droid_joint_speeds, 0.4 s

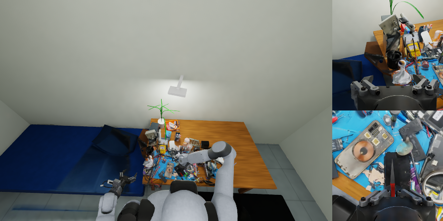R joints 32 72 -111 95 138 -29 25, 380 -99 45, -1 0 -100, 56 -83 0, 9. L joints 121 -70 -71 -137 -27 29 28, 305 325 261, 79 -23 -56, -28 -96 -1, 90. Camera -48 72 1364, 69 -1 -72, 3 -100 3

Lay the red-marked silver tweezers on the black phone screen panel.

[-0.15, 0.01, 0.00, -0.20, 0.06, 0.04, -0.01, 1.00, 0.00, 0.00, 0.00, 0.00, 0.00, 0.00, 0.00, 0.00]
